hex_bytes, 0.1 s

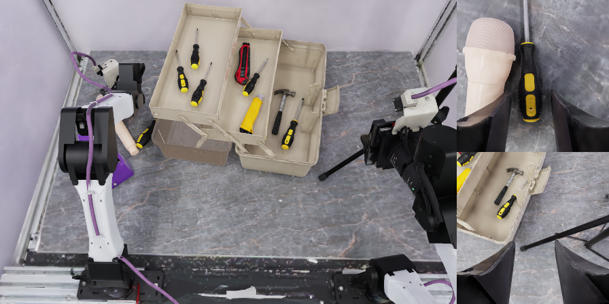R 281 656 411, -15 34 93, 99 0 16, 46. L -346 933 706, -49 64 59, 76 -2 65, 40. Camera 962, -2 87 50, 100 3 0

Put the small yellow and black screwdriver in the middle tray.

8008008008008008007C8800800800800800800903
